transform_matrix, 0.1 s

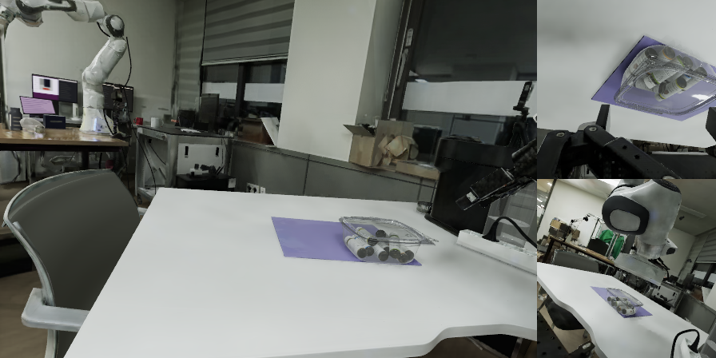R 433 -181 169, 60 20 -77, -31 95 1, 88. Camera -7 381 288, 94 -28 -20, -26 -96 12
matrix: -0.735 -0.309 0.604 0.433 -0.235 0.951 0.200 -0.181 -0.637 0.005 -0.771 0.169; gripper: 0.088

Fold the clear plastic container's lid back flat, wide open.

matrix: -0.683 -0.351 0.640 0.441 -0.254 0.936 0.243 -0.183 -0.685 0.004 -0.728 0.155
